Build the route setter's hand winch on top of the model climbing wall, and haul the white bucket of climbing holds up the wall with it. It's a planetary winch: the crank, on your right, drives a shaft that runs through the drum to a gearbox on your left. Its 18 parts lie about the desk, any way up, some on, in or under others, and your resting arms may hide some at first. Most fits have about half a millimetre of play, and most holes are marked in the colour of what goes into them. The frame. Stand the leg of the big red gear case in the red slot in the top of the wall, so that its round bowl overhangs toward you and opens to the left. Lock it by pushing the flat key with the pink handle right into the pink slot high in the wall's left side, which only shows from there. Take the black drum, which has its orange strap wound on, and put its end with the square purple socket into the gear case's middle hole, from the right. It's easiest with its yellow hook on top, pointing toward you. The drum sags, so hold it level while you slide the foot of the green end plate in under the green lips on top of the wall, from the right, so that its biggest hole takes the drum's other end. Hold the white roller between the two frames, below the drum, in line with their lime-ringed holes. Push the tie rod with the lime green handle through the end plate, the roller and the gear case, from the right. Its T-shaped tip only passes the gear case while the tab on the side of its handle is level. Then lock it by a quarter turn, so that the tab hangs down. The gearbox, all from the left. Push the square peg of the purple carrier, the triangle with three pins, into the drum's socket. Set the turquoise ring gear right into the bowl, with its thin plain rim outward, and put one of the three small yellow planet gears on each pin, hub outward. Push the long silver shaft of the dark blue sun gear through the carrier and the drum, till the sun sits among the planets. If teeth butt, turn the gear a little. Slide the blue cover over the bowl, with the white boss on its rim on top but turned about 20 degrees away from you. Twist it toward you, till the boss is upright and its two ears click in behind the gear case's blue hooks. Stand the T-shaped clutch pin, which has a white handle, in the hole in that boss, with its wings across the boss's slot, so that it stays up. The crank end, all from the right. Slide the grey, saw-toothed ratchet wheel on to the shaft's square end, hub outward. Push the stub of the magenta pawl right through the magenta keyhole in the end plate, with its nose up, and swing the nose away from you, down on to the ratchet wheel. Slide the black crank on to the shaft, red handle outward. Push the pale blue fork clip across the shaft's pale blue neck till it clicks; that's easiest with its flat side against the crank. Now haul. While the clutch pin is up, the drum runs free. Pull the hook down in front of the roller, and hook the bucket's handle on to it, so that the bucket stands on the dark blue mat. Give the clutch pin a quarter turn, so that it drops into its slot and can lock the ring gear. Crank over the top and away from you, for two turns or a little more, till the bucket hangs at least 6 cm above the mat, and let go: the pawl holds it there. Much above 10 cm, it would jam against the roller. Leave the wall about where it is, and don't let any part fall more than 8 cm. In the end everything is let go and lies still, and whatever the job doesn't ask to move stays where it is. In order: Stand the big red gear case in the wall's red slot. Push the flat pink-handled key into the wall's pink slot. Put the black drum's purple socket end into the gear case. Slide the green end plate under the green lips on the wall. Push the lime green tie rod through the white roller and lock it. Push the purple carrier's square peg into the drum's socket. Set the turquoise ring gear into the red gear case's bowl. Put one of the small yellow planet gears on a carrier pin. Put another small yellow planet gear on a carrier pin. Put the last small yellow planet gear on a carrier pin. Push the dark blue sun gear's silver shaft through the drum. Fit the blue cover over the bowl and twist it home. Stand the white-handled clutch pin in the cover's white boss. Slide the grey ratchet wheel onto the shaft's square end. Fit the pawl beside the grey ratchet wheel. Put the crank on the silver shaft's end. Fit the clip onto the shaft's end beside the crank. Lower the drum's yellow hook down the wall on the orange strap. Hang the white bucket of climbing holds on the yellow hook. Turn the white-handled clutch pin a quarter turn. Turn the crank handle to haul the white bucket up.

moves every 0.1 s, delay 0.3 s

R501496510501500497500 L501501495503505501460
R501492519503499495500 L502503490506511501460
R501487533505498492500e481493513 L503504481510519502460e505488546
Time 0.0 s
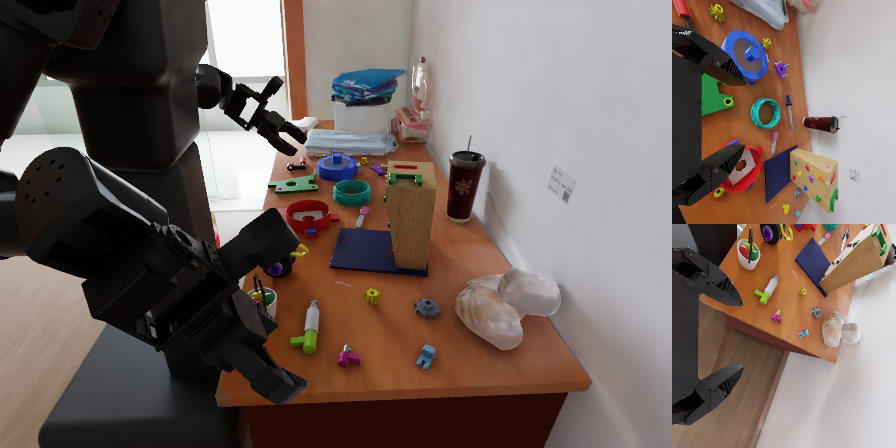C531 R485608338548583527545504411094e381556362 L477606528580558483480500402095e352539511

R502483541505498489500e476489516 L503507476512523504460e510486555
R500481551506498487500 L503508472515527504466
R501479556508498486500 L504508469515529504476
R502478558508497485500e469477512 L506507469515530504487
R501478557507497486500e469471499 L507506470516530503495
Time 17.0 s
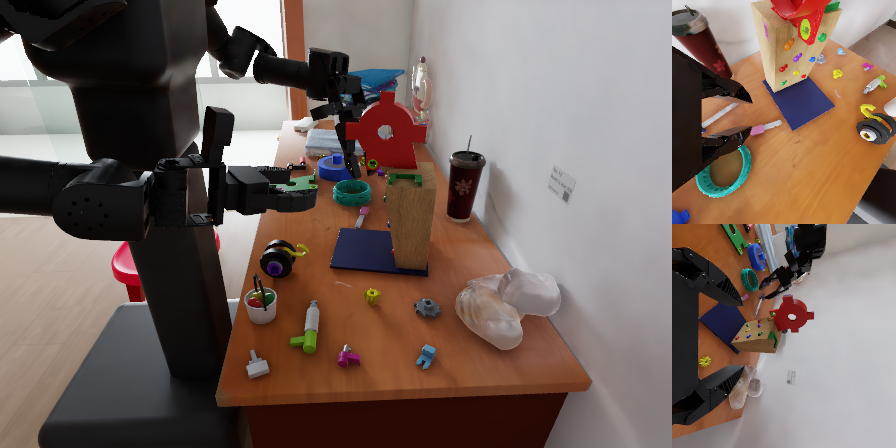C531 R489578412581521554555500417094e360538361 L517611494521591465425538554041e429544552

L502516504507488513500
L502511501504491509500
L500506502502495505500
L500502500
hold
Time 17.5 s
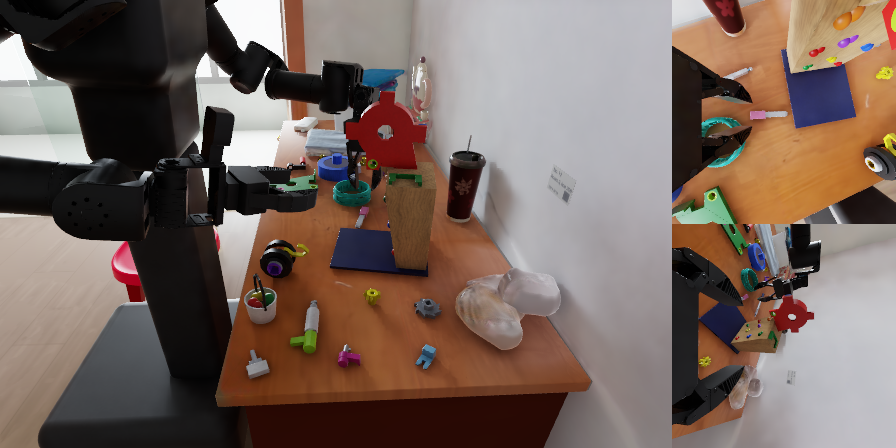C531 R489578412581521554555500417094e360538361 L517622497497598483405503530041e438551540

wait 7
L500508499
L500515498
L499520497
L499522497
L499519497
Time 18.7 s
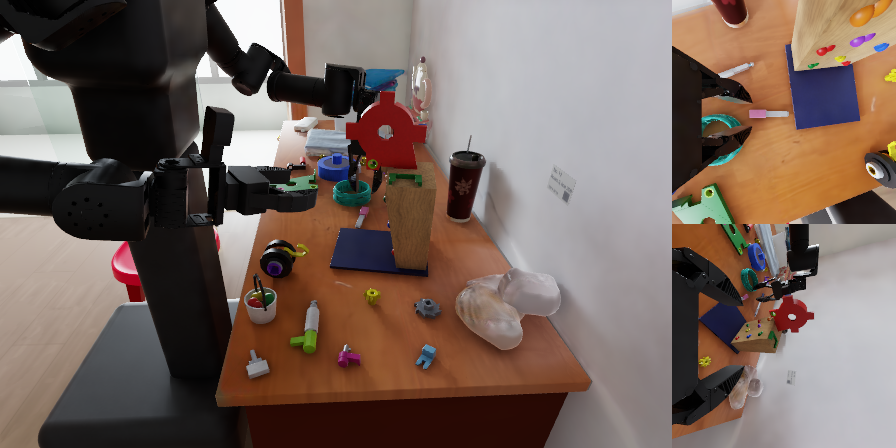C531 R489578412581521554555500417094e360538361 L518624497496598483404501529041e440552538

L499516497
L500514498
L500513498
L500511498
L500510498
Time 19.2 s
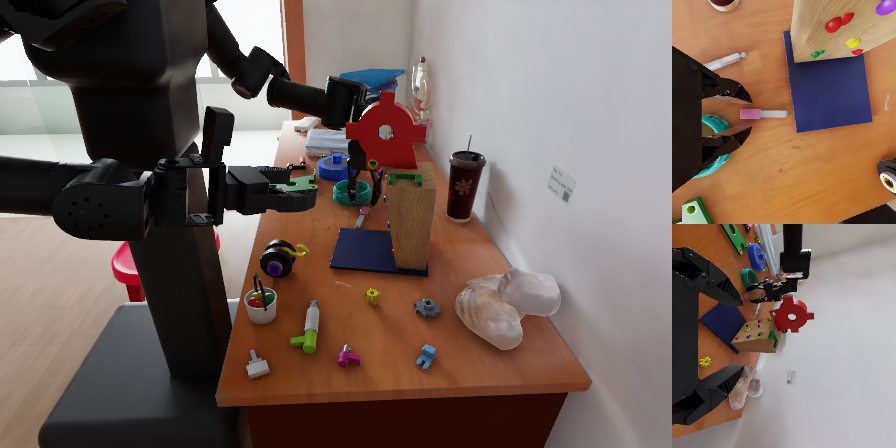C531 R489578412581521554555500417094e360538361 L517634496496598483404501529041e441554535

L501505499
hold
L502499500
hold
L501500500500499500494
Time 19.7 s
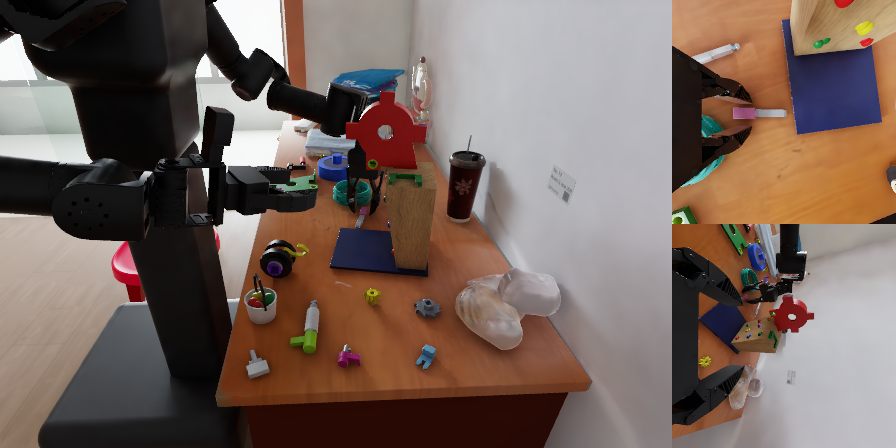C531 R489578412581521554555500417094e360538361 L517638495496598483404501529041e441555534

L501500500500499500494
L500500500500500500487
L500500500500500500487
L500500501500500500487
L500500501500500500487
L500500500500500500487
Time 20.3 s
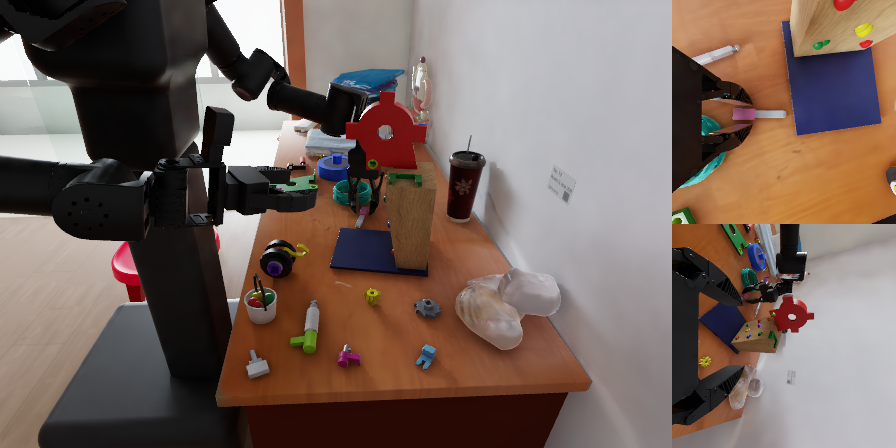C531 R489578412581521554555500417094e360538361 L517638495496598483404501529032e441555533

L500500500500500500487
L500500500500500500489
L500500500500500500494
L500500500500500500494
L500500500500500500494
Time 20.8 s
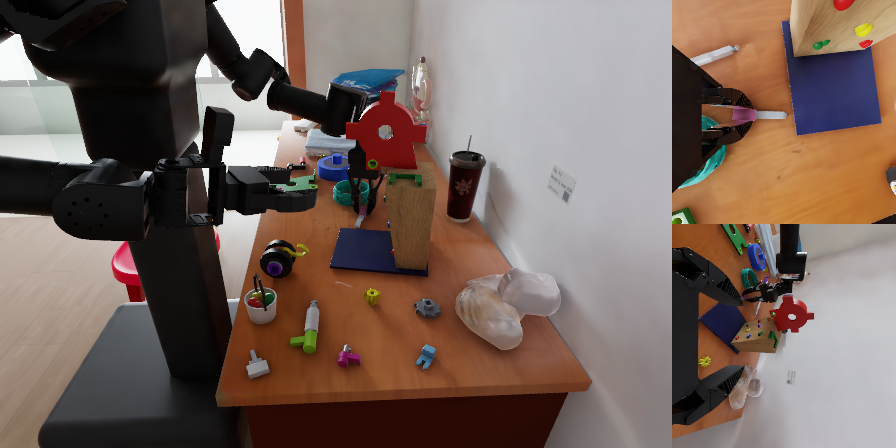C531 R489578412581521554555500417094e360538361 L517638495496598483404501529020e441555533

L500500500500500500504
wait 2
L500491500
L500482500
L504469500498499494500
L507462498496499488500
L512463497494499478500
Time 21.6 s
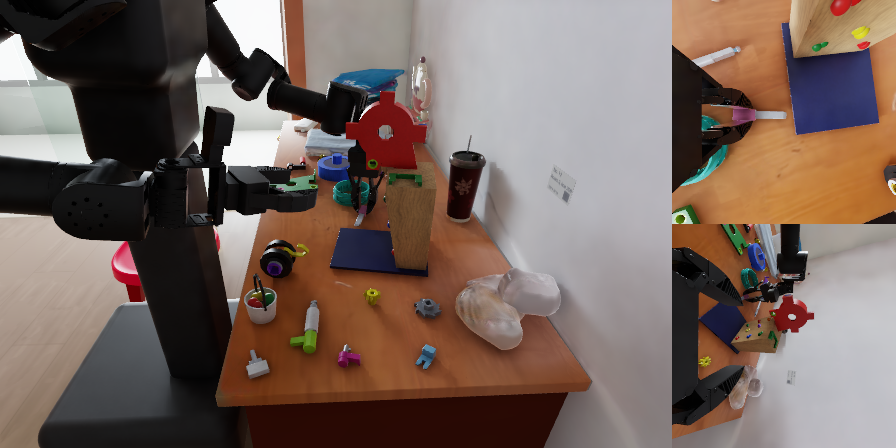C531 R489578412581521554555500417094e360538361 L517635495496599483404501529020e439554536

L515467495492500471500
L512474497492500470500
L512477497492499470500
L512478497492499471500
L512479497492500471500
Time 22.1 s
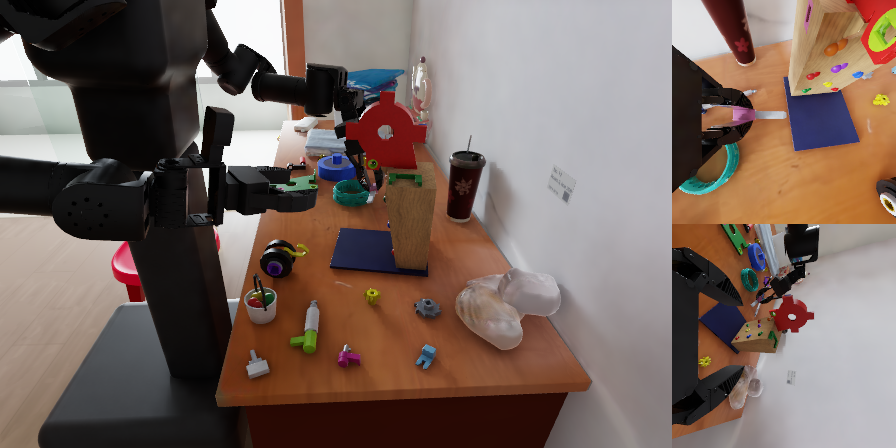C531 R489578412581521554555500417094e360538361 L526616493538588473414544525020e426552544

L513479498492499470500
L512480498492499471500
L512481497492499471500
L514481497492499471500
L512485495492499474500
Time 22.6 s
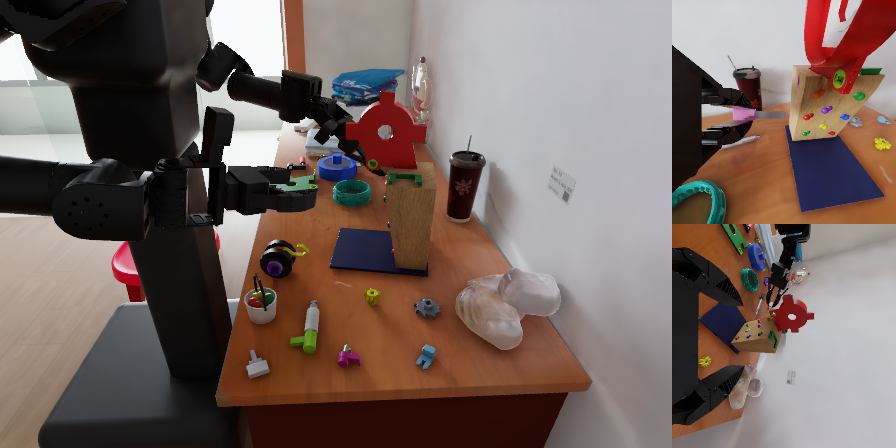C531 R489578412581521554555500417094e360538361 L535603492577553463449585515020e412552547

L510487492493499478500e505517477
L506492488496499486500
L503496487498499493500
L502498491499500497500
L500500496
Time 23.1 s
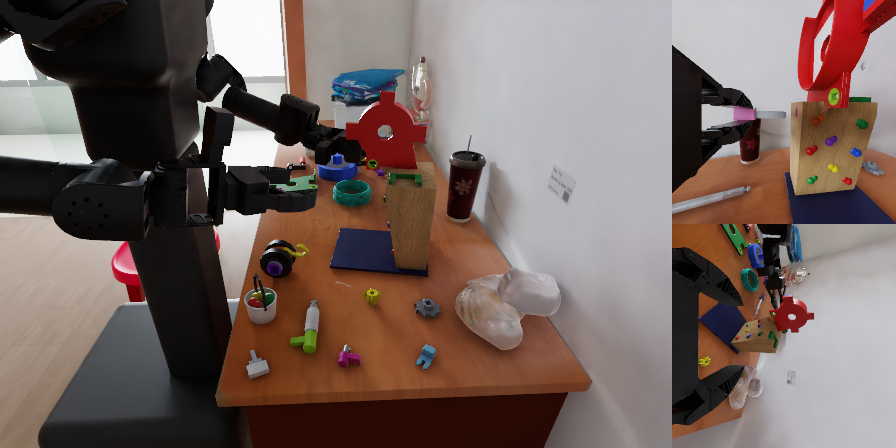C531 R489578412581521554555500417094e360538361 L541593489592506461495600502020e410558540

hold
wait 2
L499500496500499499500
L498500494499497498500
L497501493
L497501493
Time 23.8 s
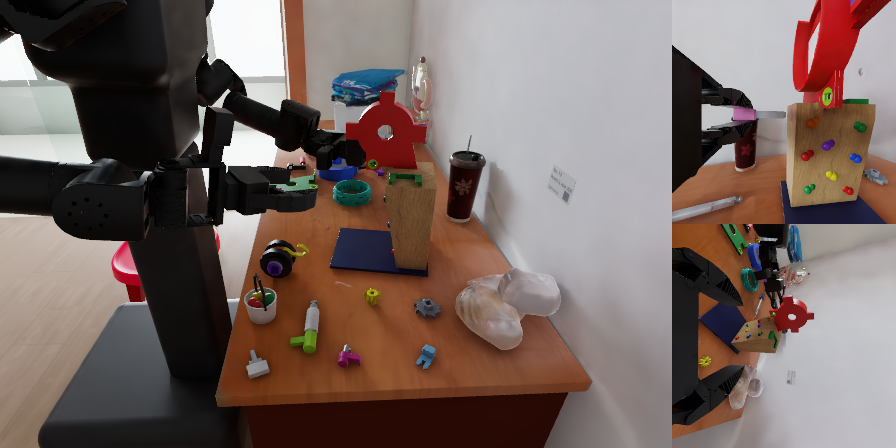C531 R489578412581521554555500417094e360538361 L542592486592501461499600501020e410560536

L499500495
L499501495
L499501495
L499501495
L498500493
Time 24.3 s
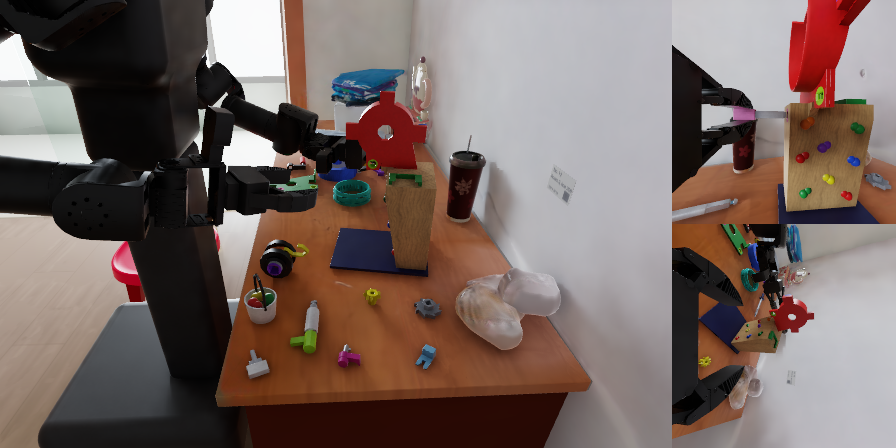C531 R489578412581521554555500417094e360538361 L542592484593499463501600500020e410561534

L498500492
L498500493
L499500496
L499501497
L499501498
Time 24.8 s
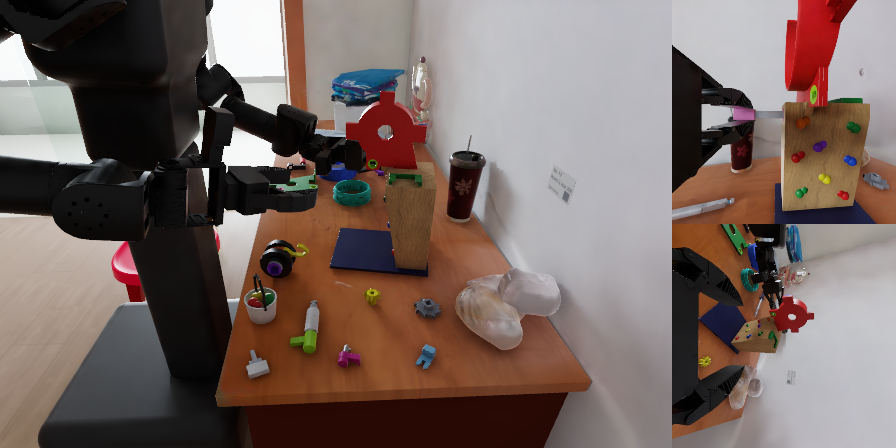C531 R489578412581521554555500417094e360538361 L541592482593499464501600500020e409562533

hold
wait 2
L498500493
L498500487500500499500
L497500482500499498500
L497500482500499497500
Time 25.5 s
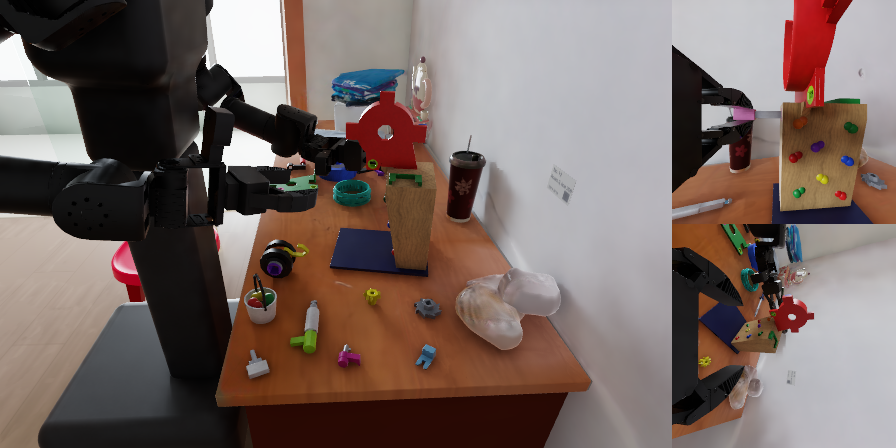C531 R489578412581521554555500417094e360538361 L541592481593499464501600500020e409562532

L496500482
L496501481499500498500
L495501478
L494501474499502499500
L494501477499503500500
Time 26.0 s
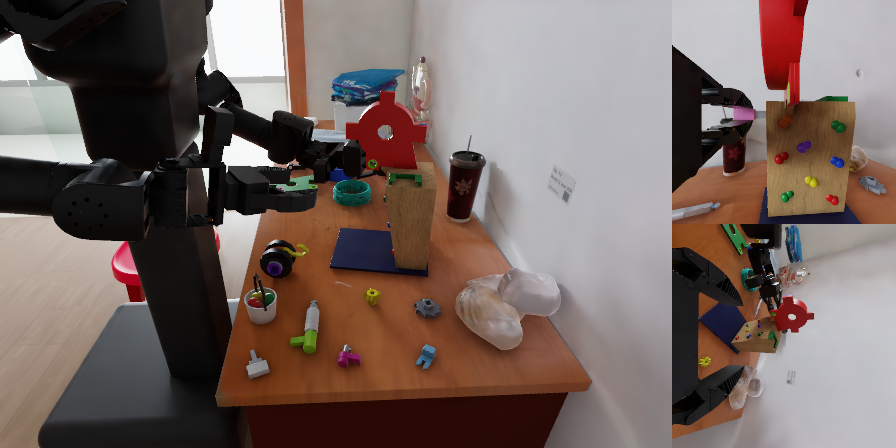C531 R489578412581521554555500417094e360538361 L541592475594495467505600501020e409564527

L497501492
L498500496
L498500496
L498500496
L498501497
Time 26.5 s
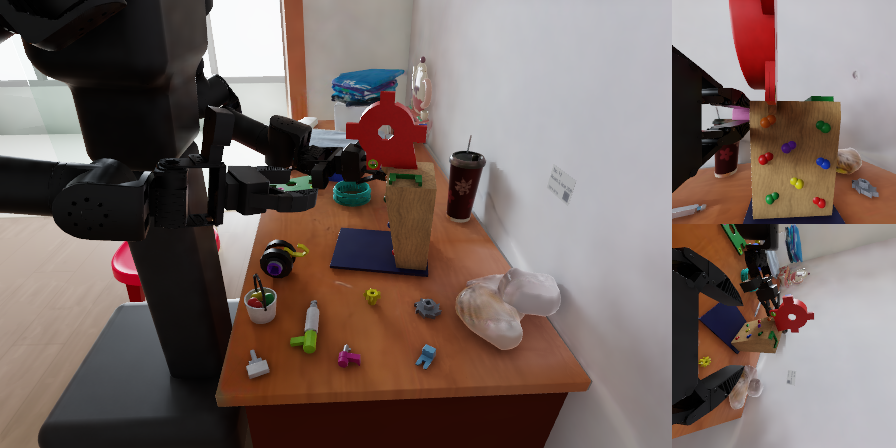C531 R489578412581521554555500417094e360538361 L539592469594494466506600499020e409566524

L498500497
L499500497
L499500497
L499500497
L499500497
L499500497
L499500498
L499500498
L499500498
L499500498
L499500498500501500516
L499500498500501500516
L500500500500500499513
L500499500500500499506
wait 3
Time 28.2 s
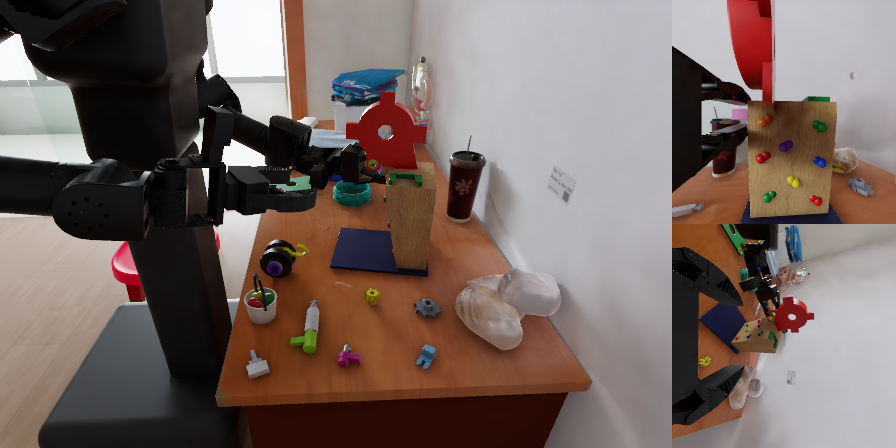C531 R489578412581521554555500417094e360537361 L539592468593494465506600499034e409566524

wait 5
R499500499499499499500e501499497
R497501497495497498500e501497492
R494503494490494496500e502494484
R491502493485491494500e504490476
R488504491481488493500e506486469
R485502492479485491500e509482464
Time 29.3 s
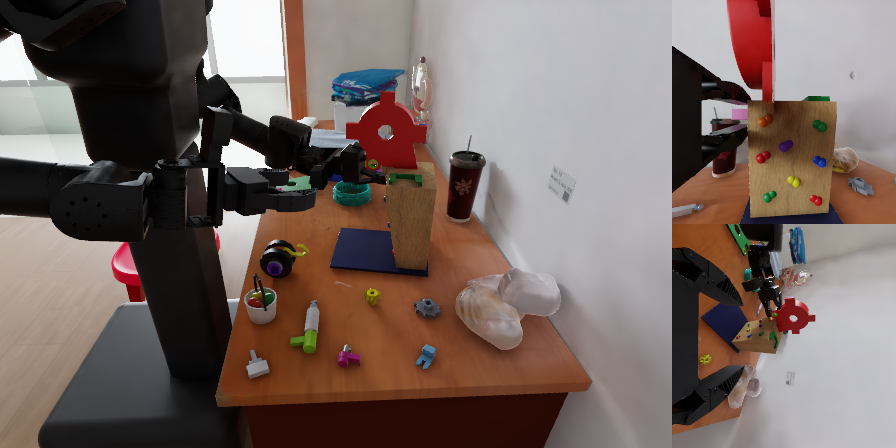C531 R488578411580522556559492419094e361536357 L539592468593494465506600499035e409566524

R483501494476481488500e514479459
R479502497474476487500e519476456
R474505499474472486500e525473454
R469507502473467485500e531471454
R465511502473463485500e538469456
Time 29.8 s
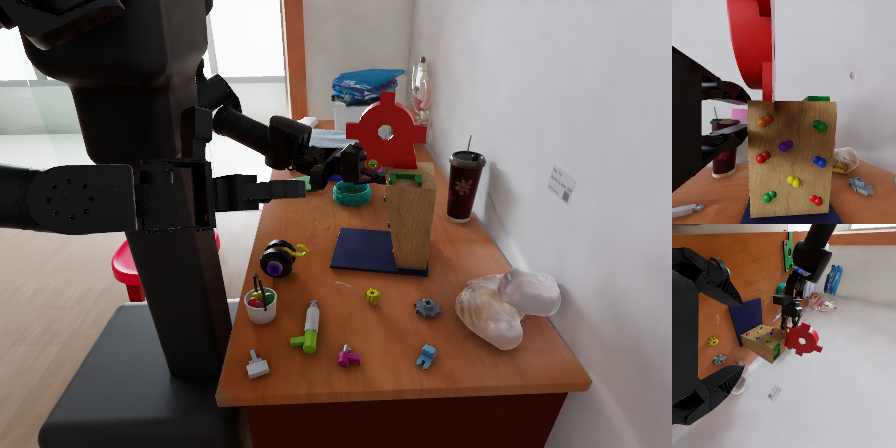C531 R481580408568532566573457447094e366528341 L539592468593494465506600499035e409566524

R460514501474460485500e545469459
R456518497475457485500e552469463
R454521492477454486500e558471468
R456523485478452487500e563474475
R461525477479451487500e567478482
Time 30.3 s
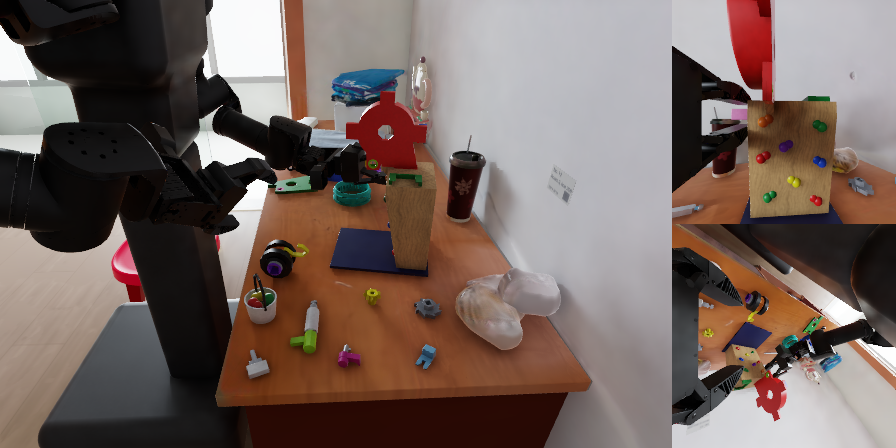C531 R462586409531554578564428525094e385513319 L539592468593494465507600499035e409566524

R468525471480450487500e569481490
R478525466482451487500e570486498
R491523465484452487500e568490505
R502520469486454488500e567495512
R515519474488457487500e563498517
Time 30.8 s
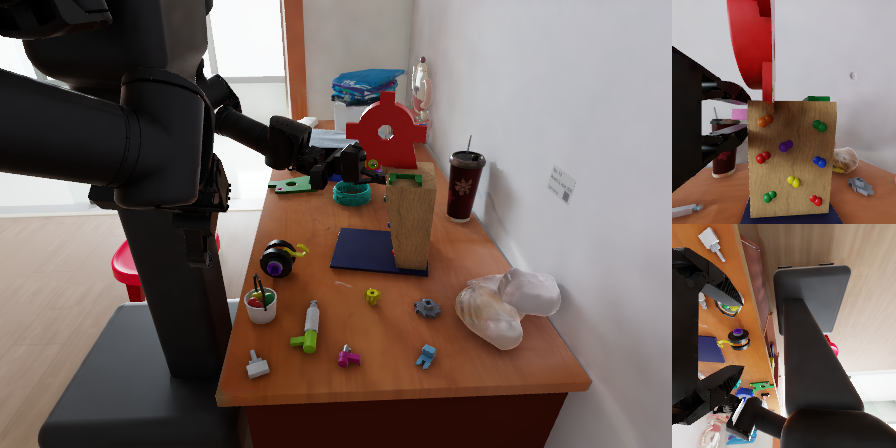C531 R442599398484581556494442581094e418501310 L539592468593494465507600499035e409566524

R526516481489460487500e558501521
R532513490491464487500e552505525
R536511500493468486500e545507526
R535507507495472488500e538508526
R533505513497475489500e532508525
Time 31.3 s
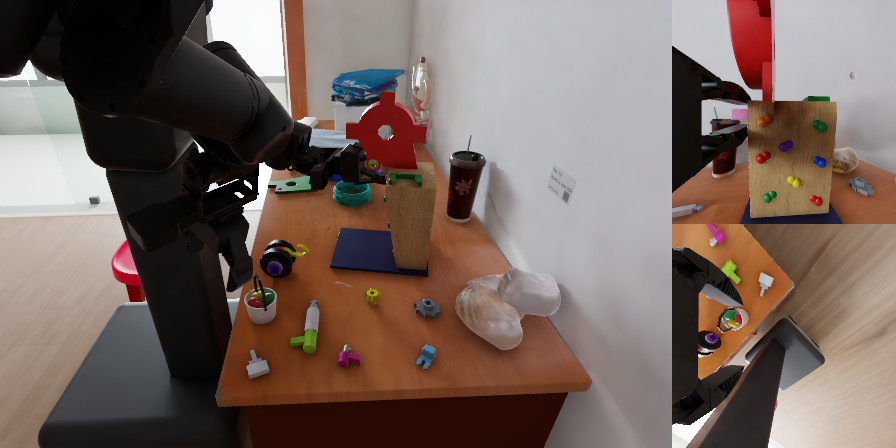C531 R450610383478597513419474552094e452500318 L539592468593494465507600499035e409566524

R529503516498480490500e526507523
R522502516498485492500e520507519
R517501513499489494500e514506514
R510500508500494497500e507503508
R503500502e502500503
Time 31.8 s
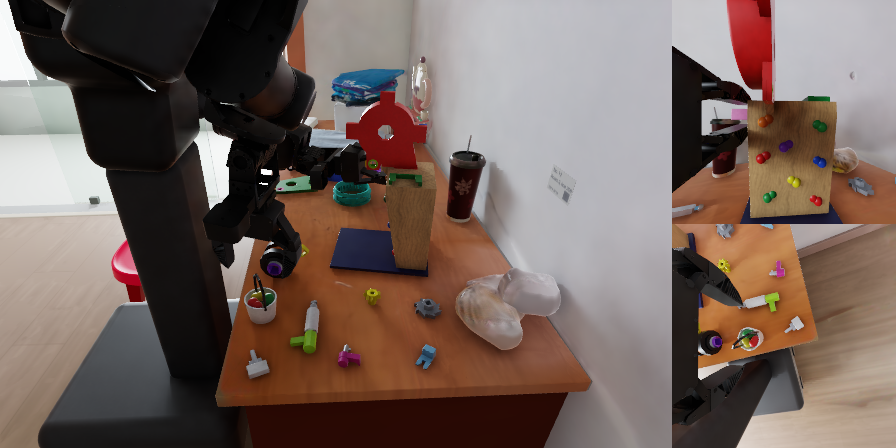C531 R465613388494600502402493518094e467503329 L539592468593494465507600499035e409566524

hold
hold
hold
hold
R501501508
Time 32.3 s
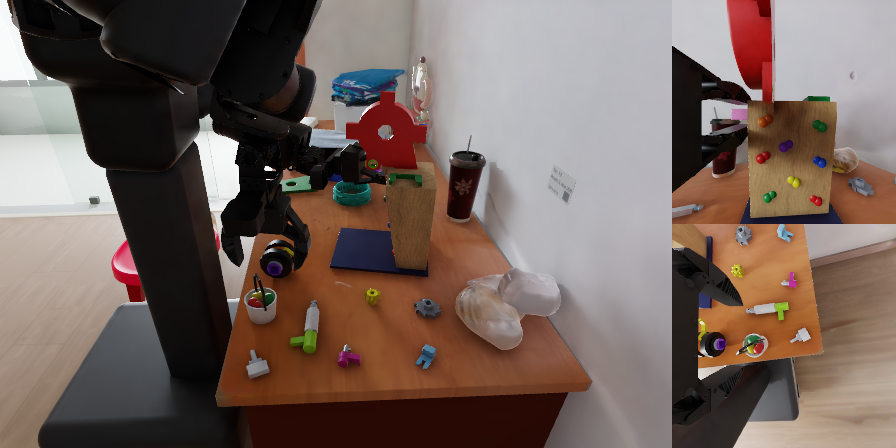C531 R468613391498600501401497511094e471505333 L539592468593494465507600499035e409566524

R500502515
R499504525
R499506530
R499507538
R499508543
R498509547
R498509547
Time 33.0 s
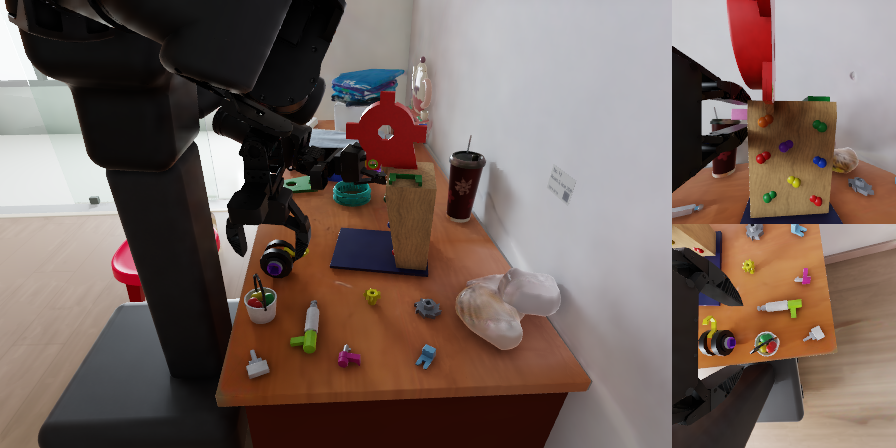C531 R467615404498600501401498510094e479509345 L539592468593494465507600499035e409566524

R498508543
R499508540
R499507533
R499505528
R500504520
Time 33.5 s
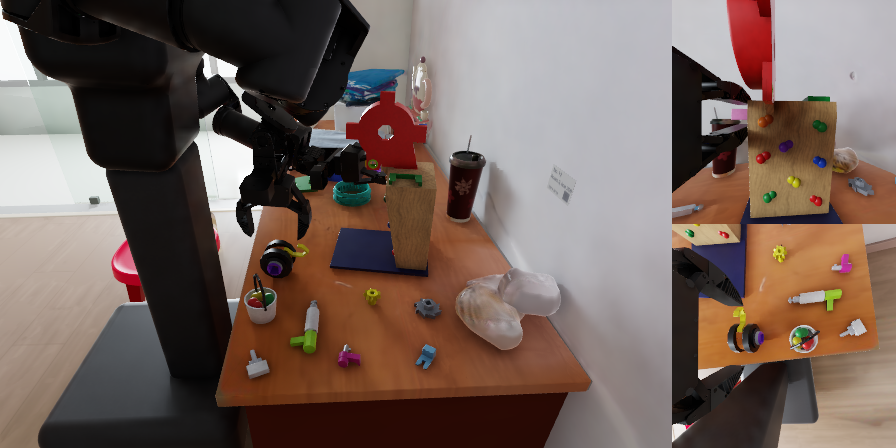C531 R466619426498600501401498510094e486516365 L539592468593494465507600499035e409566524

R500503515
R500502507
R499500503
hold
hold
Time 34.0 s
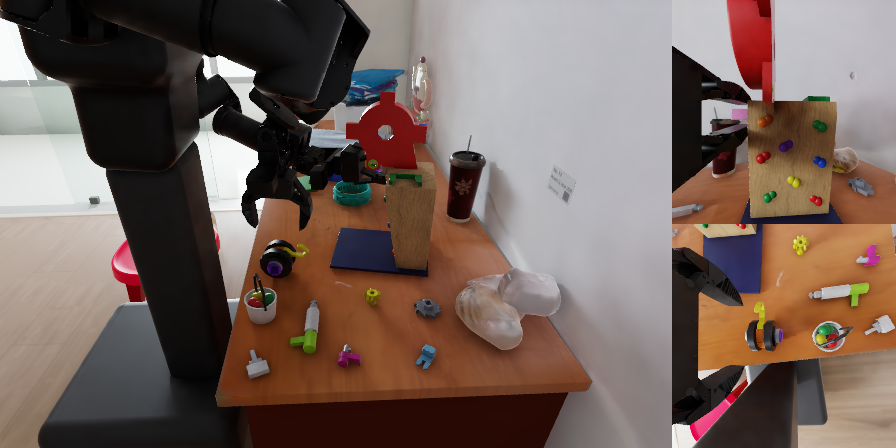C531 R466620435498600501401498510094e487519375 L539592468593494465507600499035e409566524

R500508500
R500515500500501499500
R498521499500501498500
R498523499
R498520498
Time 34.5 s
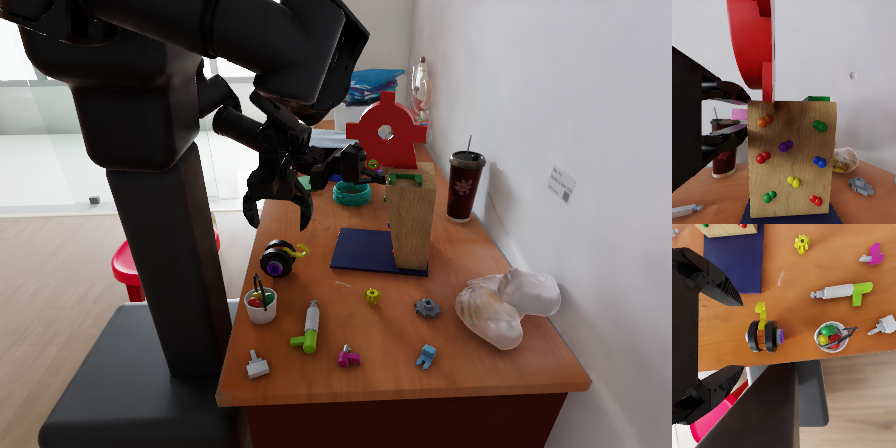C531 R467622436498600502401498511094e487520376 L539592468593494465507600499035e409566524

R499516499e493515501
R499515499e493516500
R497515499
R498513499
R498511499
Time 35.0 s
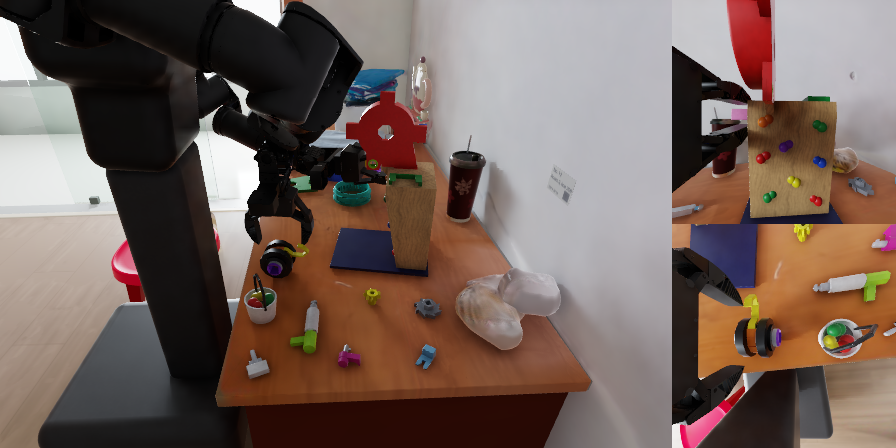C531 R467632436501600502401500511094e484526377 L539592468593494465507600499035e409566524

R498507499
R499503499
hold
hold
R499500500499500500460
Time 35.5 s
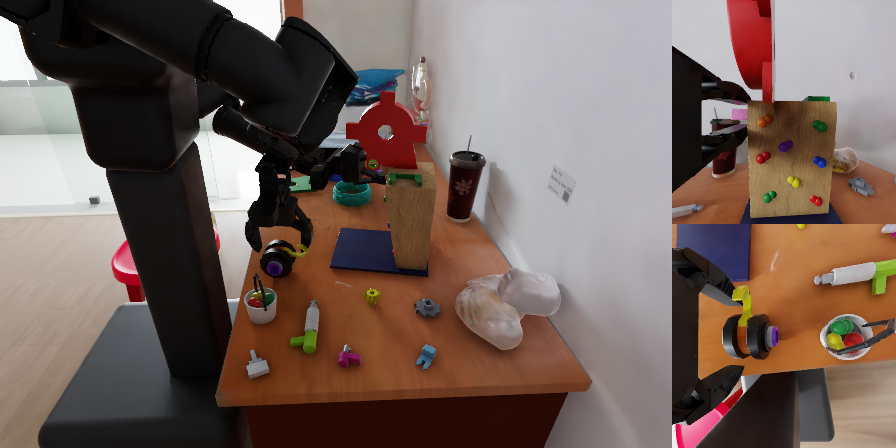C531 R466637436500600502401500511094e483529377 L539592468593494465507600499035e409566524

R499500500499500500460
R500501499500500500460
R500501499500500500460
R500500499500500500460
R500500499500500499460
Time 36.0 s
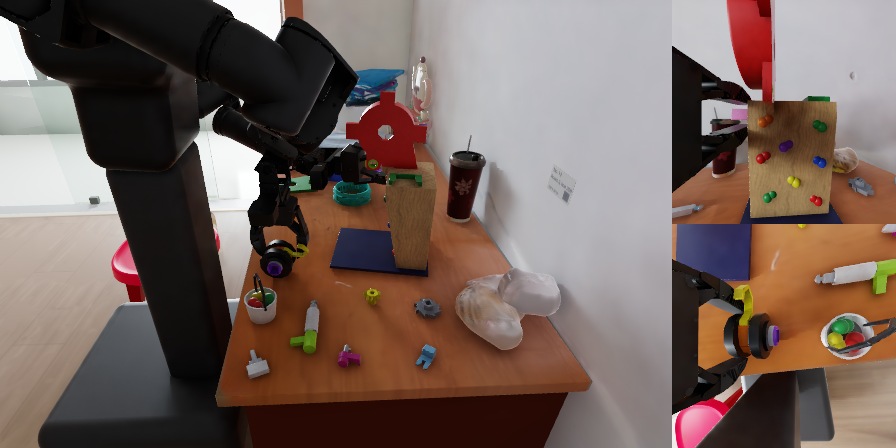C531 R466637436500600501401500511072e483529378 L539592468593494465507600499035e409566524

R500500499500500500460
hold
hold
hold
hold
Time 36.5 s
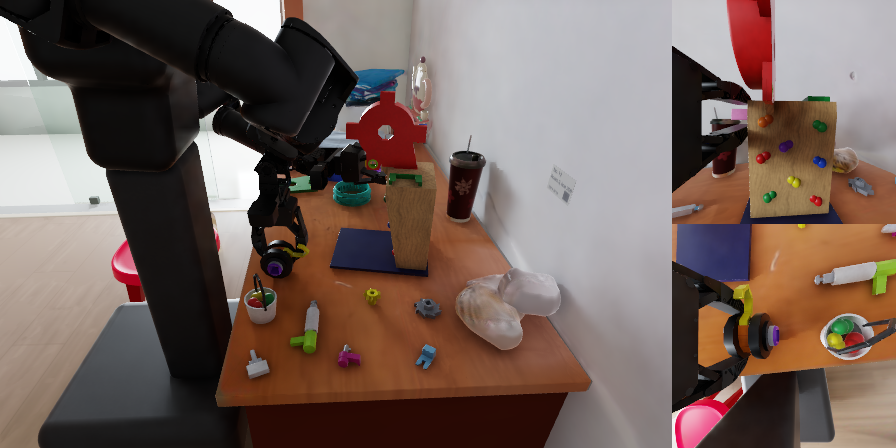C531 R466637436500600502401500511070e483529377 L539592468593494465507600499035e409566524

R500491500 L492501504
R500482500 L483502507
R507468503503506501490 L471502515496501506500
R511460503506513503490 L464501521491502511500
R520463503510522505490 L467496524484504516500
R522469504513527507490 L472494523479505521500
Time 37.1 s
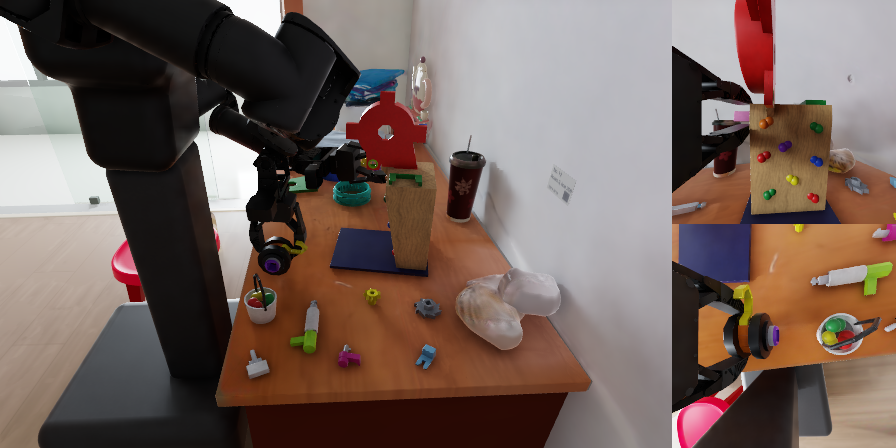C531 R465632435498600501401498513070e483527374 L534592469593494464506600497035e405564526

R523475502513530507490 L478490524479505522500
R522477503512531507490 L480490522479506523500
R520480502510531508490 L481489522479506523500
R521480502509531507490 L482489522479506522500
R521480501507532507490 L482491522479506522500
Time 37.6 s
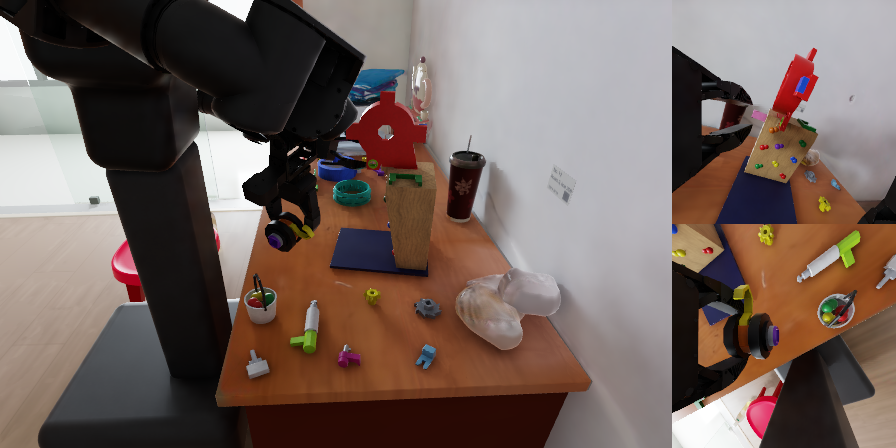C531 R474617435491597522417481553070e480521354 L520588478588511455471588464035e393554541

R519480501506532507490 L482492522479505523500
R520481501504532507490 L482491521479505523500
R518481501503532507490 L481491520479506522500
R519481501502532507490 L483492519481506520500
R517481501501531508490 L485495519484505519500
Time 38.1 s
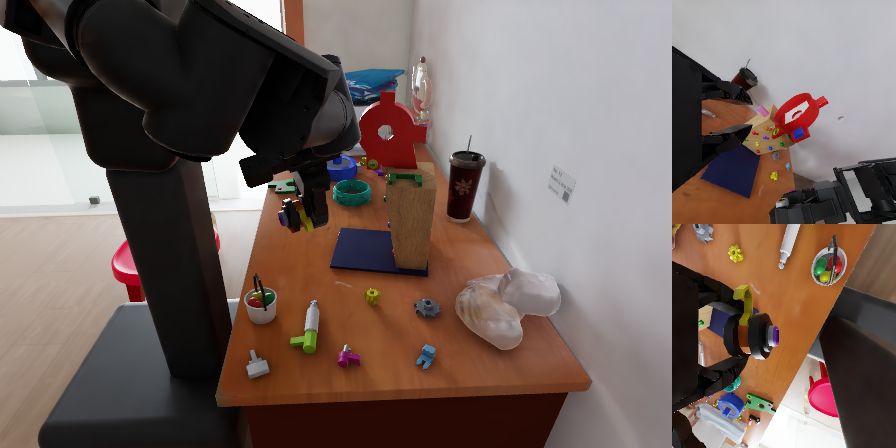C531 R486606436497592539470462588070e469521338 L509581488573522435433541438035e388541553

R518480501500531508490 L489498515488503514500e497490506
R517480501499531508490 L492500511492502510500e497495502
R517480502498531509490 L496502507496501506500
R516479503497531510490 L499503504
R517478503496530510490 L500503502
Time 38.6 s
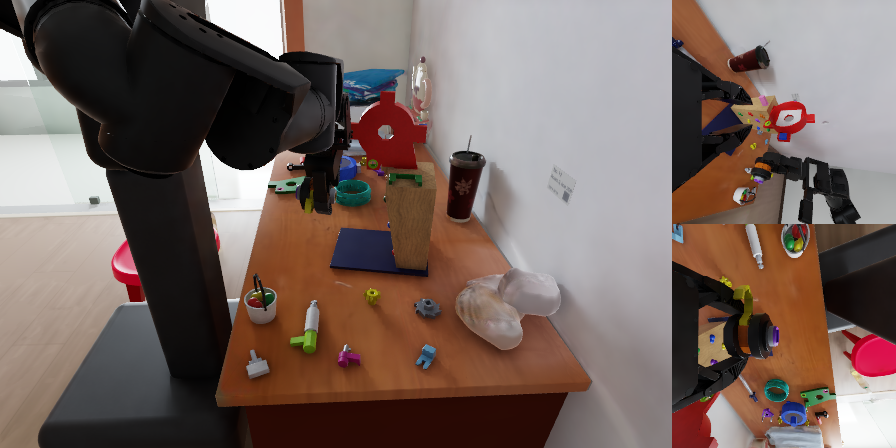C531 R495598435507592538525462589070e464523333 L502577494561520424422504438035e387534558

R517479503495530510490 L500503502
R517479504494529511490 L500503502
R518477504494529512490 L500502502
R522477503493529512490 L500502502
R522478502492528513490
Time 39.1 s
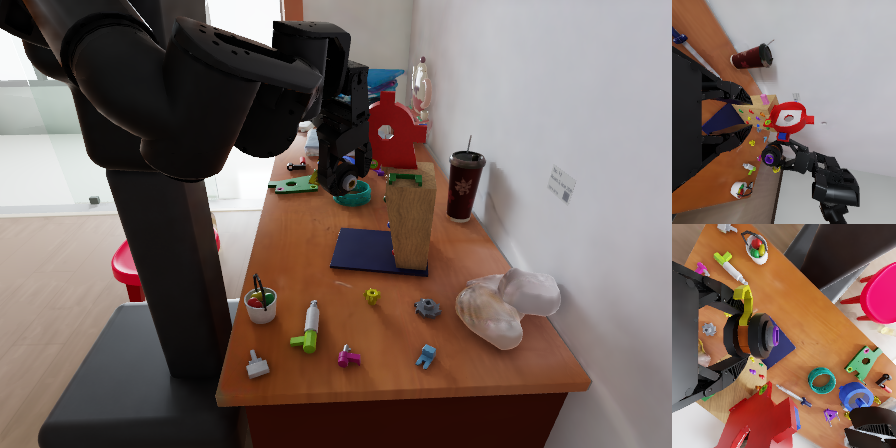C531 R504590434506597524577480561070e469526341 L502577495560520423421500438035e387534558

R522478502490528514490
R522479501489528514490e531462542
R521480504490524513490e526460540
R522480504491521511490
R516487509494515507490
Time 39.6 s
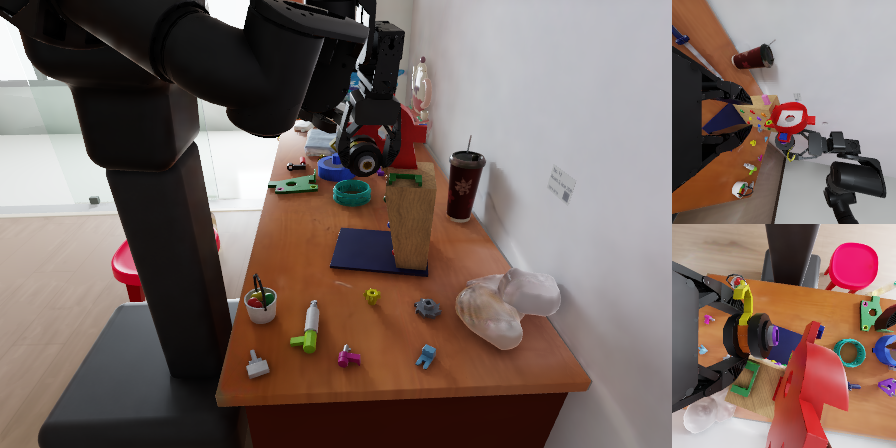C531 R512580434488599508598511514070e483521361 L502577495560521423421500438035e387534558

R512492513497508503490
R504496509499503502490
R502497503e502490505
R500498501e502491501
R502495501
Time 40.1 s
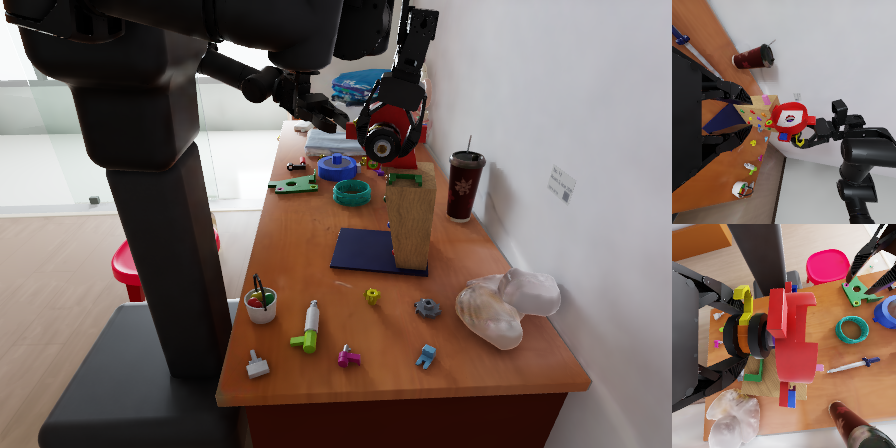C531 R520575438475597502596525485070e490509377 L502577495560521423421500438035e387534558

R500497501
R500498501
R499498502
R500498501
R500499501
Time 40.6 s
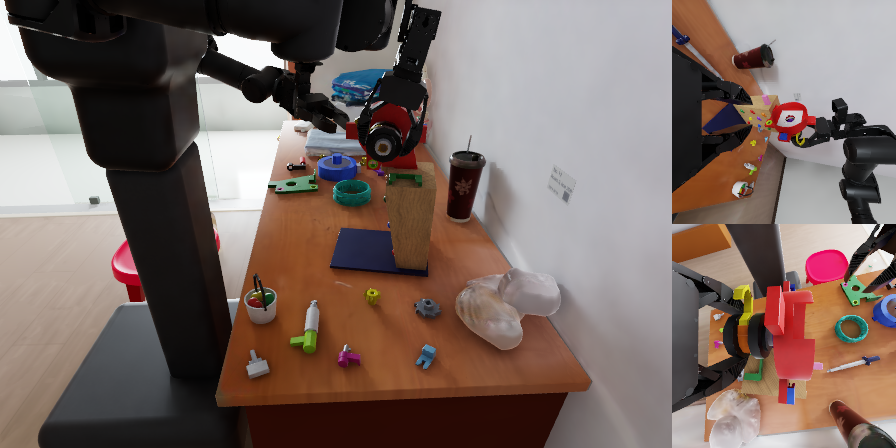C531 R520574438474597502595526485070e491507378 L502577495560521423421500438035e387534558

hold
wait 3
R501500503501500499490
R502500506502501499490
R500501506
R500501504
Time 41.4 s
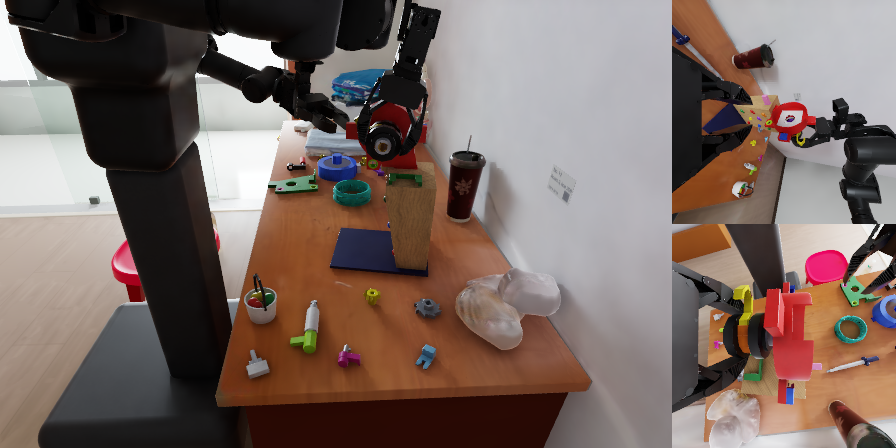C531 R520574438475597503596525485070e491507378 L502577495560521423421500438035e387534558

R501501503e502491502
R501501502e502489502
R503498503
R502500504
R502500506
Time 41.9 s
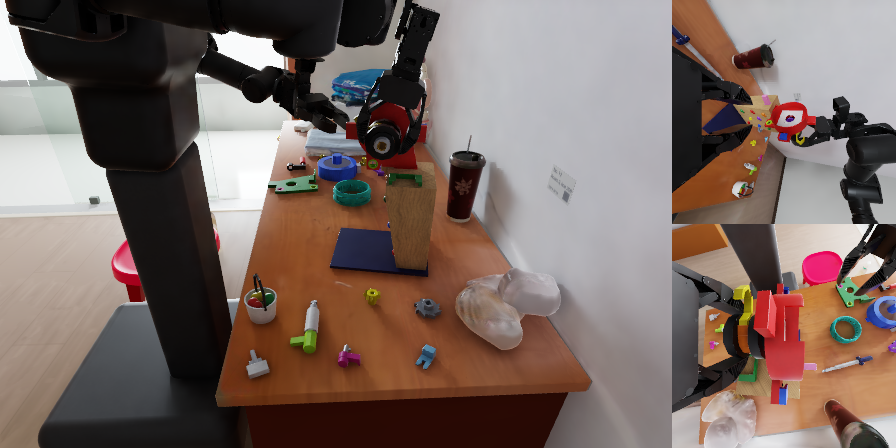C531 R520574441475597504595525485070e491506380 L502577495560521423421500438035e387534558

R502499508
R501499506e501493505
R501499502e501493501
R501499502
R501499502
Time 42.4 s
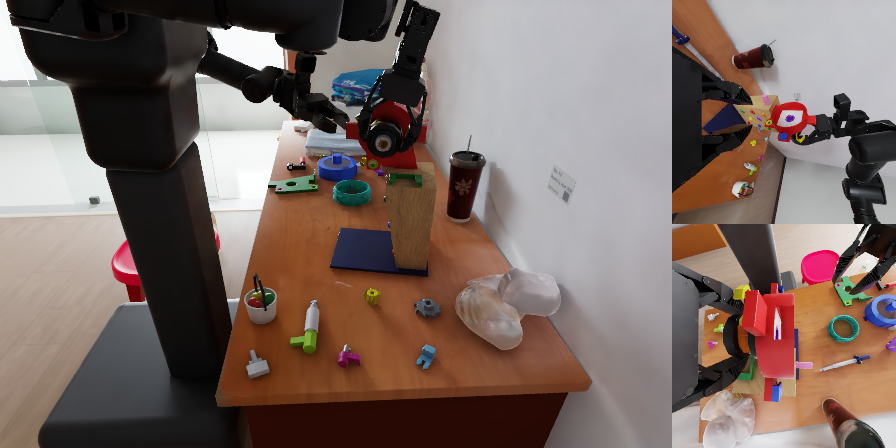C531 R521574443475597504595525484070e491505382 L502577495560521423421500438035e387534558

R501499502
R501499502
R501499502
R501499502
R501499502
R501499502
R501499502
R501499502
R501499502
R501499502501499499516
R501499502501499499516
R501499502500499500514
R500502499499500500507
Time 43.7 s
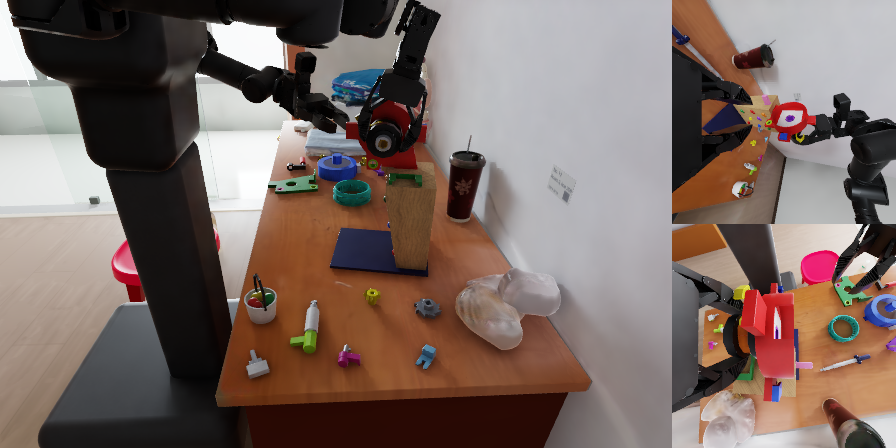C531 R521574443475597504595525484070e492503382 L502577495560521423421500438035e387534558

hold
hold
hold
hold
hold
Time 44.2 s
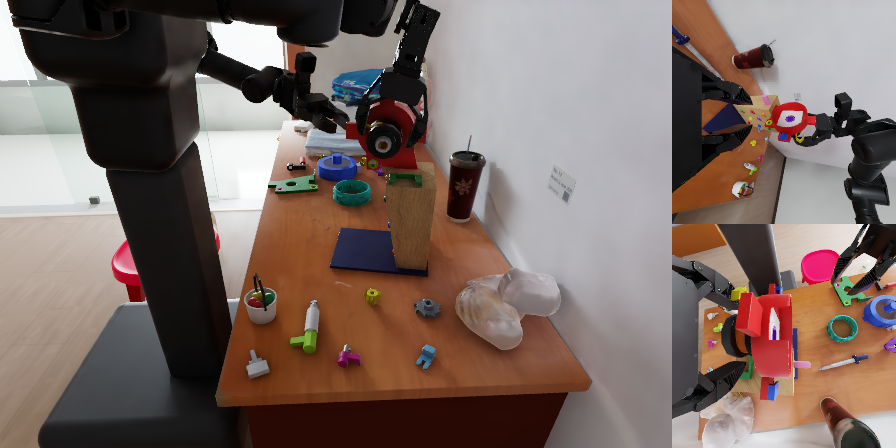C531 R521574444476597504596525485085e492503382 L502577495560521423421500438035e387533558

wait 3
R500494493 L496506509505502502478
R500487486 L493513518510505503478
R497483477505504496500 L488522531517509505482
R492483472510507492500 L485530541521511508493
R483490475516512486500 L483534549525512509500
R477494478522516480500e467519415 L481537552527513509500
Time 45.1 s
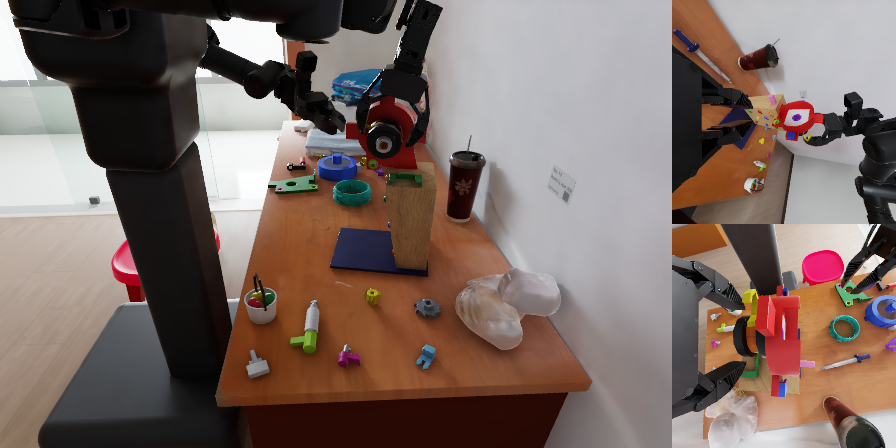C531 R521571440477597505596524484085e491502378 L500581500555531422418503443018e389529561

R470499476527522475500e445542397 L481537554527514510500
R462502474532526472500e418548381 L481537554526514510500
R457501470535531469500e390542373 L481536554527514510500
R455501464536535468500e365525375 L480536553527514510500
R451502461534536470500e355499395 L483532547524513509500
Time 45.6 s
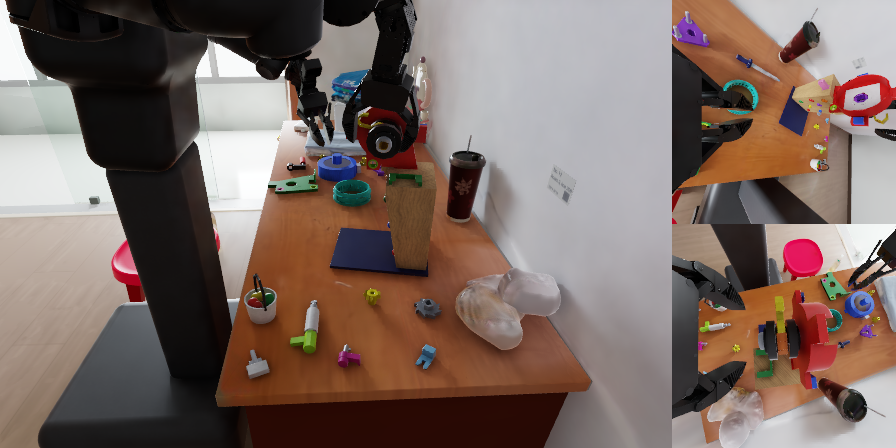C531 R516572432495596527596512476085e482503353 L490599525528572436406509468014e398514570

R445506465530530476500e373474429 L483530542521511509500
R445506474528525478500e404468459 L485523531515508507500
R445508476529523479500e433481479 L488517522511506505500
R446509479528520481500e458501492 L493510511506503502500
R448511479526519483500e475520501 L496504503
